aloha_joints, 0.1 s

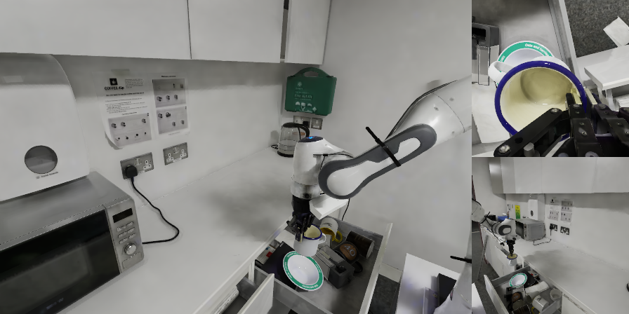R joints 12 -4 6 -134 4 129 30, 466 162 81, -4 4 -100, 24 97 3, 8. Camera 247 775 612, 59 -72 -36, -78 -63 0
[0.203, -0.063, 0.111, -2.332, 0.075, 2.256, 0.520, 0.10]

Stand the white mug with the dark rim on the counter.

[0.198, 0.099, 0.106, -2.013, 0.029, 2.071, 0.598, 0.00]
